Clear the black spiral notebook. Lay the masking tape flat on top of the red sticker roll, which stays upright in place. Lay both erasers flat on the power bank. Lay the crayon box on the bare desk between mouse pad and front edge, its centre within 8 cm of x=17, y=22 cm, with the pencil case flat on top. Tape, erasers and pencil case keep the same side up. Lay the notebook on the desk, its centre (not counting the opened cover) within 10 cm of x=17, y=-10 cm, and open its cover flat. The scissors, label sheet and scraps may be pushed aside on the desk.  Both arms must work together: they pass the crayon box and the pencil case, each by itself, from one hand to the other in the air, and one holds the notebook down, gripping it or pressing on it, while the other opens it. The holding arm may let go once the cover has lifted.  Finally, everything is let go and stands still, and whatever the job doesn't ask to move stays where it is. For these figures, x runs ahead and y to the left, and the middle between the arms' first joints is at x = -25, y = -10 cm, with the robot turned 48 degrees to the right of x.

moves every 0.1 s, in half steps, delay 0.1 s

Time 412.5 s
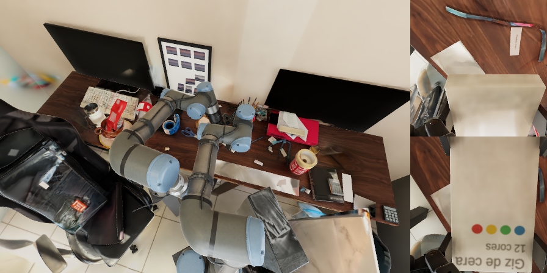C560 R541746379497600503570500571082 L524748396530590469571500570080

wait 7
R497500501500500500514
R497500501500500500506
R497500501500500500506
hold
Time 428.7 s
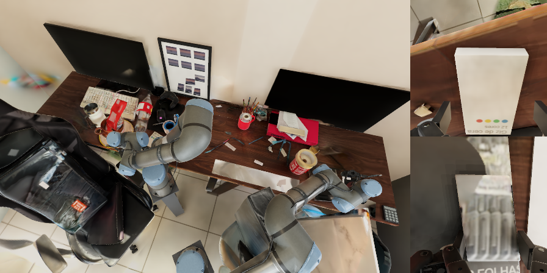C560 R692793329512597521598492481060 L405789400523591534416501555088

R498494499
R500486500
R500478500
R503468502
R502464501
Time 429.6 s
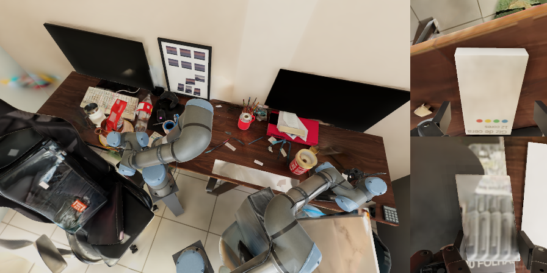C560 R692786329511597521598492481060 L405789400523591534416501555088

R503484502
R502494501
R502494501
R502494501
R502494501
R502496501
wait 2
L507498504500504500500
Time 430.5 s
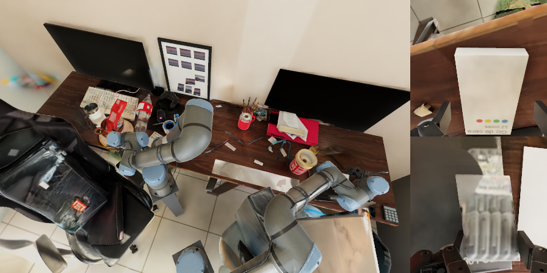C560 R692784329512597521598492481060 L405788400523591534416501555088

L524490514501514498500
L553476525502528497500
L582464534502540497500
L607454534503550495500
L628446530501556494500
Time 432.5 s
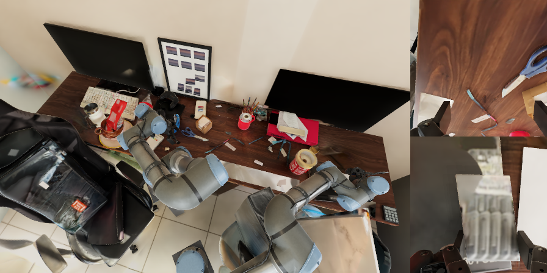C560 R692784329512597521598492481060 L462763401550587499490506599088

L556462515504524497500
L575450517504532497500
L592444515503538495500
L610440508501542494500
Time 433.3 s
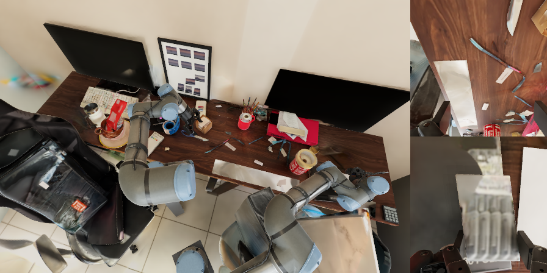C560 R692784329512597521598492481060 L496745404550584480534503594088

L626458463501536494500
L609466460498532495500
L583474466498524495500
L552484476499514497500
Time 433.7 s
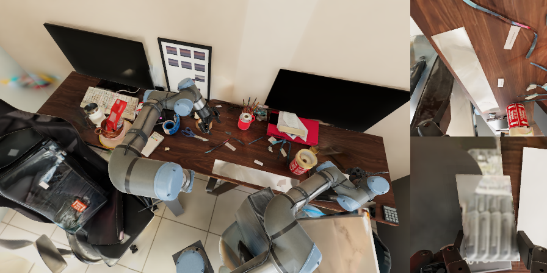C560 R692784329512597521598492481060 L518737398547582469554501584088

L523494488
L506498497
hold
hold
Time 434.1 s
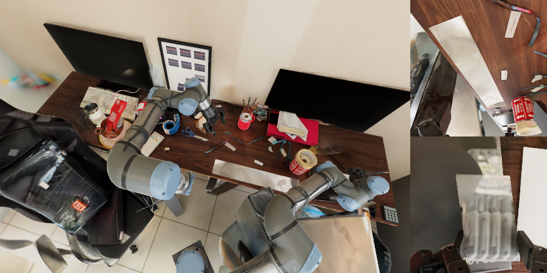C560 R692784329512597521598492481060 L522736396547582467558500582088

hold
R474462531500498500490
R411384594503494502490
R348318642505490503490
R384370602503494502490
R418416562502496501490
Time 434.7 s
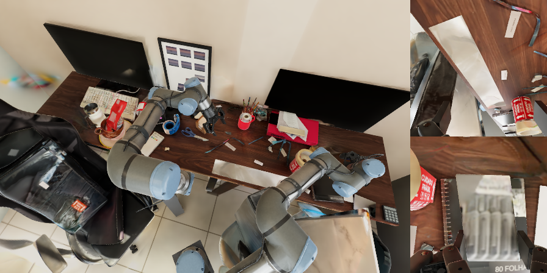C560 R675762345511597524599493485060 L522736396547582467558500582088

R468474521
R473482515
R498504499
R498506499
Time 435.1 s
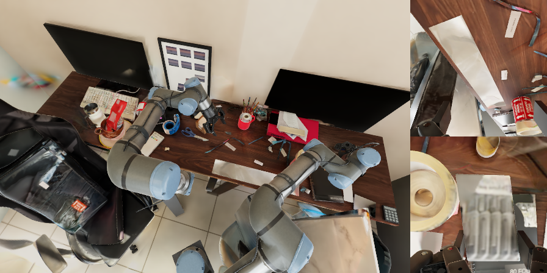C560 R668755350510596524599493486060 L522736396547582467558500582088

hold
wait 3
R480498516500496500490
R427488560500484500490
R348470617500466500490
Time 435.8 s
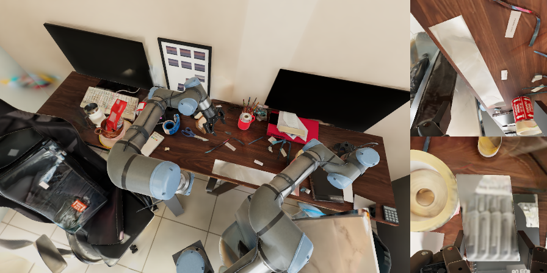C560 R666755352509597524599494487060 L522736396547582467558500582088

R269456655498450499490
R331468605498464499490
R297468602499460497490
R239468599499448497490
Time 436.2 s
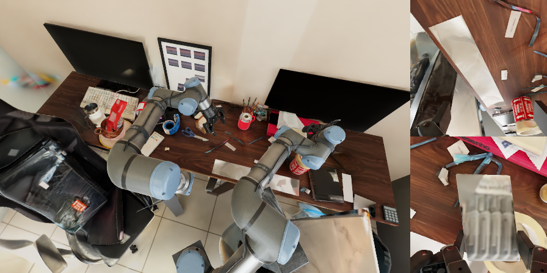C560 R633750374503597525599494512060 L522736396547582467558500582088

R269470586499454497490
R267476556501454498490
R240484536501448498490
R271482528500454500490
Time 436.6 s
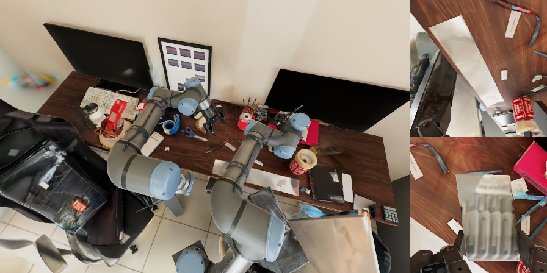C560 R588745388497597525591492541060 L522736396547582467558500582088

R304488503499460497490
R310496488498460499490
R281496479499454497490
R370498478500472500490
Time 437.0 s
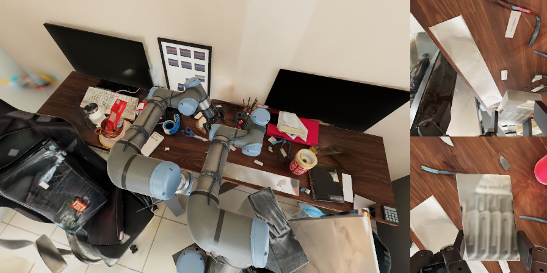C560 R547744389491597522575492566060 L522736396547582467558500582088

R442498488501488498490
R488498498
hold
hold
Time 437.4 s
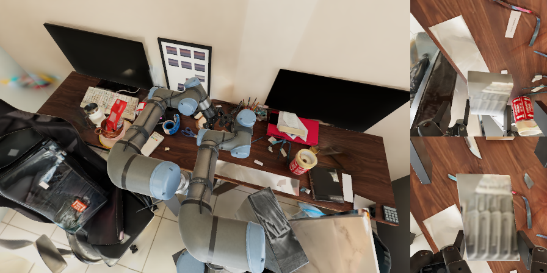C560 R535744386489597521569492572060 L522736396547582467558500582088

hold
L507518495500502500500
L523552483500504500500
L529566477498506499500
L519544483
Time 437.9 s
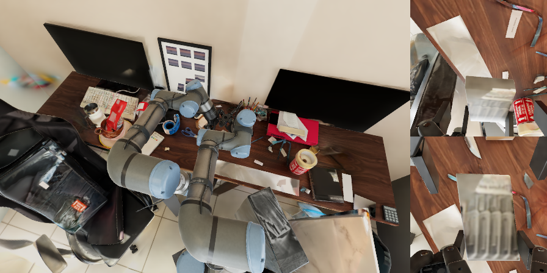C560 R535744386489597521569492572060 L525741394546582466559500581088

L506514494
hold
hold
hold
L498500499500500500460
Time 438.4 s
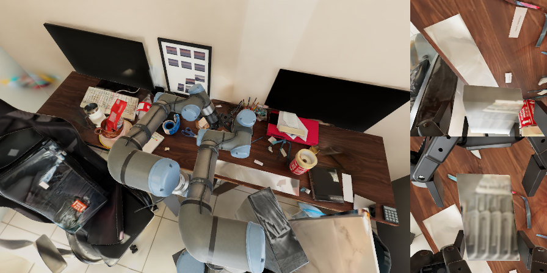C560 R535744386489597521569492572060 L526745393546582465560501580088

L500500500500500500460
L500500500500500500460
L500500500500500500460
L498500499500500500460
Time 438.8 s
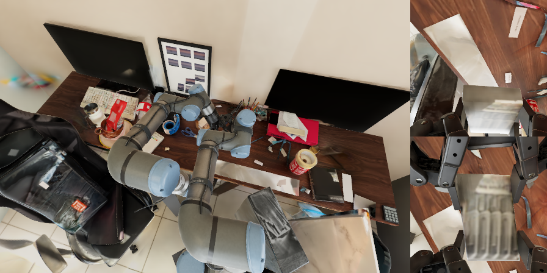C560 R535744386489597521569492572060 L526745393546582465560500580057

L498500499500500500460
L498500499500500500460
hold
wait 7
R502500501500500500521
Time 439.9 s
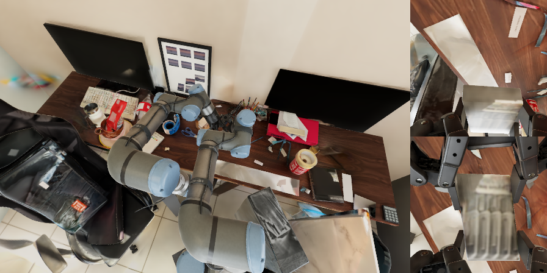C560 R535744386489597521569492572060 L526744393546582465560500580057

R502500501500500500521
R502500501500500500521
R502500501500500500516
hold
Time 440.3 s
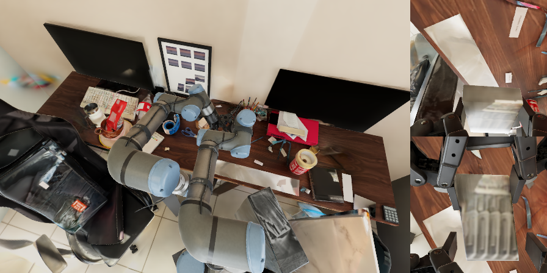C560 R535744386489597521569492572079 L526745392546582465560500580057

hold
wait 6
R503490495
R507482492
R509472489
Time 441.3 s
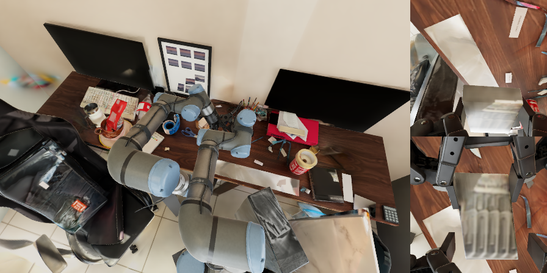C560 R536743386489597521569492572080 L526745392546582465560500580057

R508470490
R508470490
R508472490
R504482493
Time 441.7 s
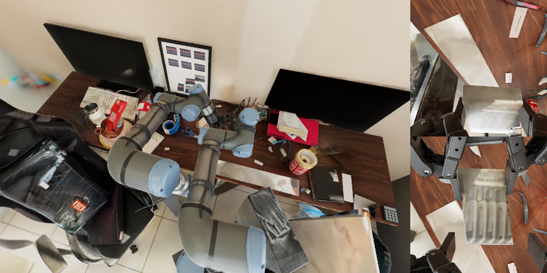C560 R537738384490597521569492572080 L526745392546582465560500580057

R502490497
hold
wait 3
R512496502
R552490509500508500500
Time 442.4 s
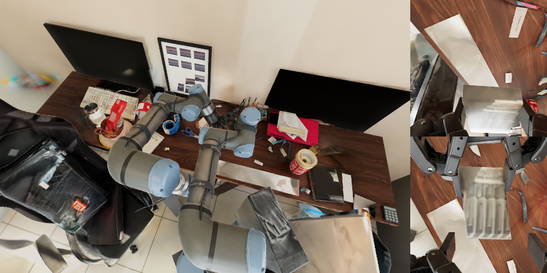C560 R538736384489597521569492572080 L526745392546582465560500580057

R613482515501516498500
R676478513501526498500
R731474501500532496500
R771474477500538496500
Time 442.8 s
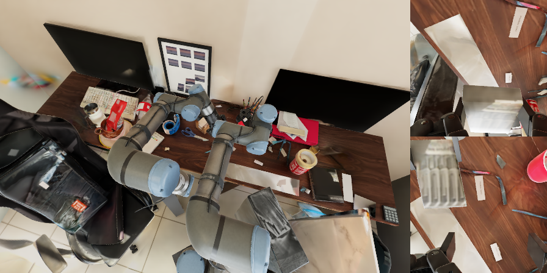C560 R561732386493597523576490564080 L526745392546582465560500580057

R802476446499542493500
R697490454499526497500
R704494430499528497500
R732494396499532497500
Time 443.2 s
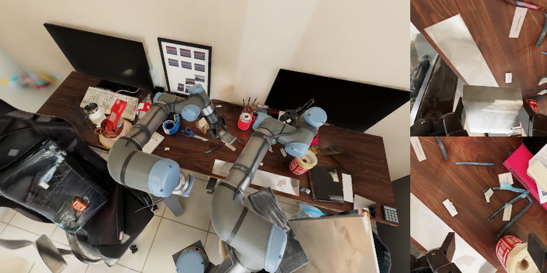C560 R606728378501597524588488546080 L526745392546582465560500580057

R703496407498528495500
R683502389497526496500
R692504362497528496500
R668502376499526497500
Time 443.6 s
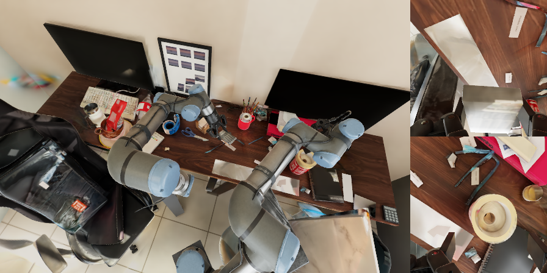C560 R644727360508597523595486529080 L526745392546582465560500580057

R632508381499520497500
R622508376498520499500
R639508353497524498500
R581508408498516499500
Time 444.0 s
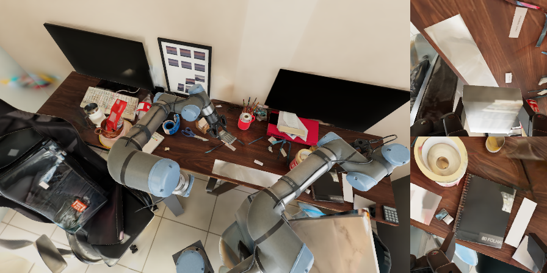C560 R672727335513597521598484514080 L526745392546582465560500580057

R535506458498506499500
R508506490
R500504500
R499504502
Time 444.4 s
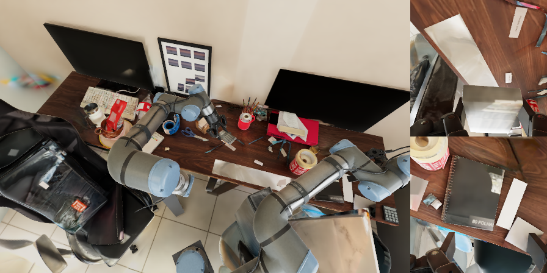C560 R679728326514597519598484510080 L526745392546582465560500580057

R500504500
R500504500
R500504500
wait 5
L495502504500498500490
L484504516501494503490
L465508531501488503490
L443512544501480503490
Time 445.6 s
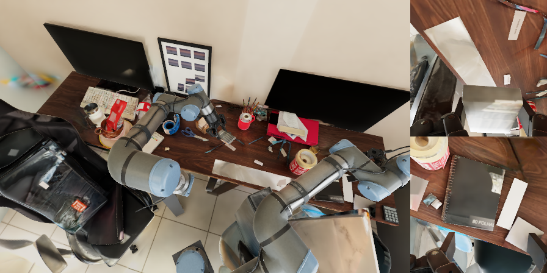C560 R679728326514597519598484510080 L524745394546582466558500581057

L422516553502472501490
L405520559502466501490
L389524564501462503490
L375528563501460503490
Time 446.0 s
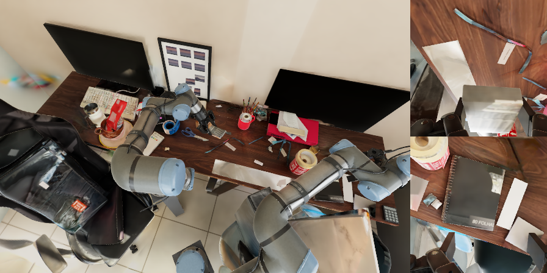C560 R679728326514597519598484510080 L510748404551583476542500591057

L366532556500456504490
L357536546503452504490
L352538536502448505490
L349540524502448505490
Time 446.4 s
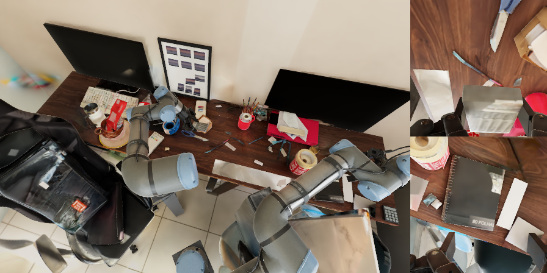C560 R679728326514597519598484510080 L484754414553584492514500599057

L351542513500446504490
L356544500498446503490
L363546490498446503490
L373546482498448503490
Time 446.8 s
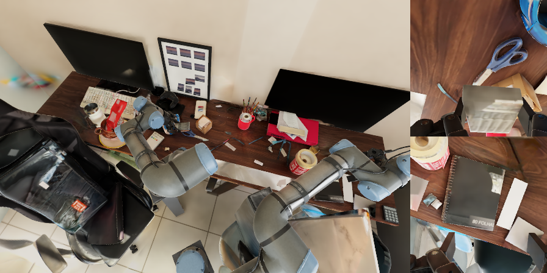C560 R679728326514597519598484510080 L457762416550586510480500598057

L384546474498450503490
L396544469498454503490
L407542466498456503490
L420540467499460502490
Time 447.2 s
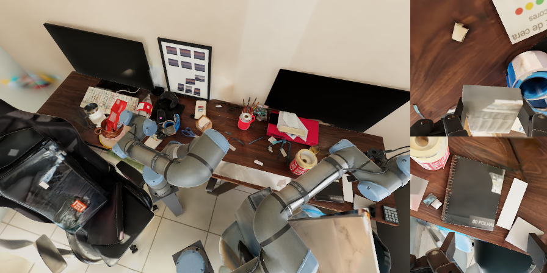C560 R679728326514597519598484510080 L436770412543587524450500587057

L433536467497464501490
L446532470497470501490
L457526474497476501490
L469520482500482500490
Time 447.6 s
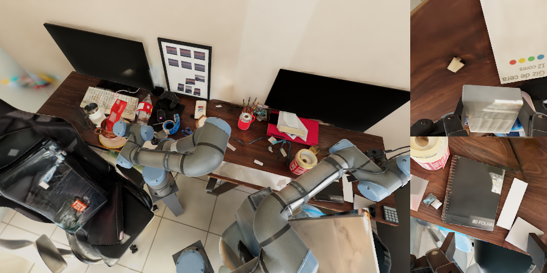C560 R679728326514597519598484510080 L423776406536588532432501573057

L483512490500490500490
L493506496
hold
hold
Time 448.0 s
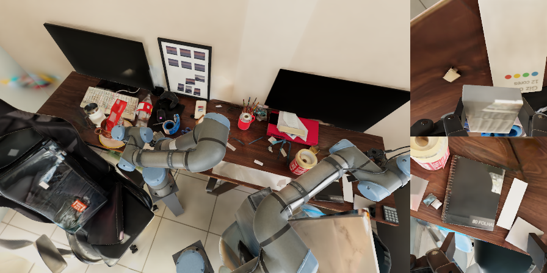C560 R679728326514597519598484510080 L420778404533588534428501569057

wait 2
L481512510505486496490
L440532526516460488490
L426538530519450486490
L452522517514468492490
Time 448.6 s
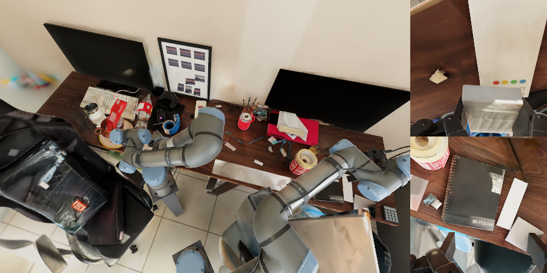C560 R679728326514597519598484510080 L414782407531585543419500558057

L486506504504490497490
hold
hold
hold
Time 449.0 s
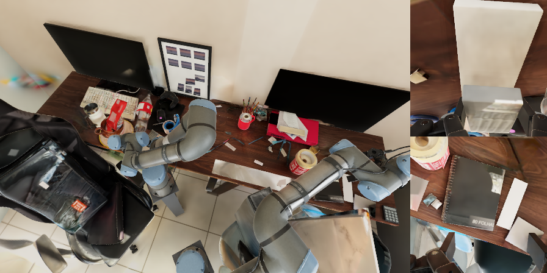C560 R679728326514597519598484510080 L410784408529582549413501550057

hold
L502510501
L500522500
L501530498
L501528498
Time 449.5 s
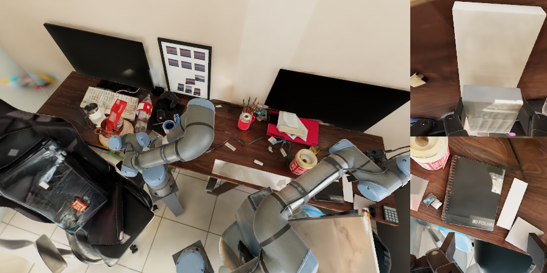C560 R679728326514597519598484510080 L410786408529582549413501550057

L501526498
L500524500
L500522500
L500520500
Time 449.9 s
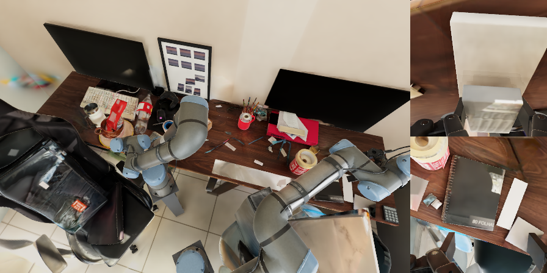C560 R679728326514597519598484510080 L410791408529582549413501550057

L500512500500500500524
L500504500500500500524
L500500500500500500524
L500500500500500500516
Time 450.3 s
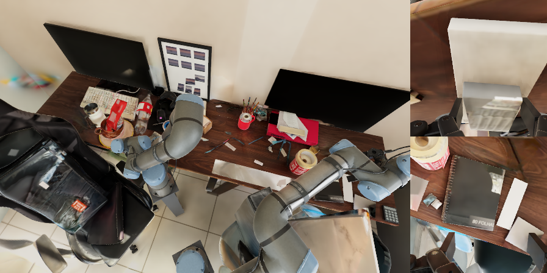C560 R679728326514597519598484510080 L410793408529582549413501550071

hold
hold
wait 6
L500490500
L500480500
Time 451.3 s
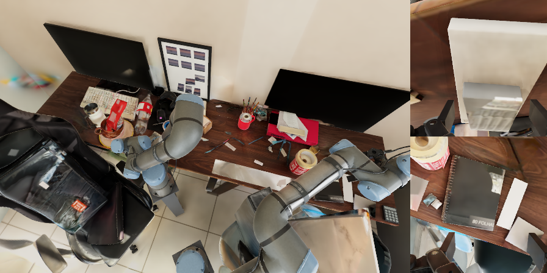C560 R679728326514597519598484510080 L410793408529582549413501550081

L497472501
L497472501
L498470499
L500470500
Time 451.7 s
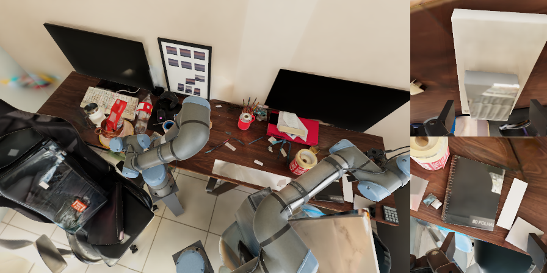C560 R679728326514597519598484510080 L410788408529582549413501550081

L498472499
L497474501
L497482501
L497490501
